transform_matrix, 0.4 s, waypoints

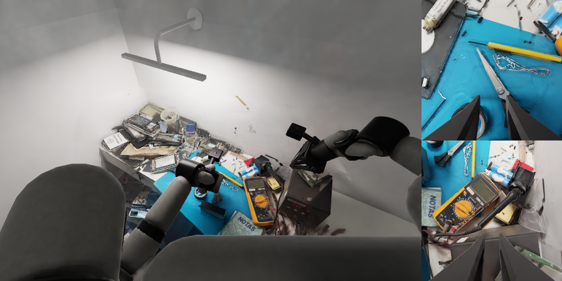R 433 -204 202, 26 39 -88, 82 -57 -1, 16. L 454 56 65, 45 -22 -87, -42 -91 2, 29. Base. Camera 65 61 680, 70 0 -71, 1 -100 0
right matrix: 0.509 0.821 0.258 0.433 0.720 -0.571 0.395 -0.204 0.472 -0.015 -0.882 0.202; gripper: 0.016
left matrix: 0.789 -0.421 0.447 0.454 -0.356 -0.907 -0.225 0.056 0.500 0.018 -0.866 0.065; gripper: 0.029
base: 0.000 0.000 0.000

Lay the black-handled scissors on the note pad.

right matrix: 0.508 0.822 0.259 0.433 0.721 -0.570 0.395 -0.204 0.472 -0.014 -0.881 0.202; gripper: 0.017
left matrix: 0.803 -0.318 0.504 0.455 -0.252 -0.948 -0.196 0.046 0.540 0.031 -0.841 0.059
base: 0.000 0.000 0.001
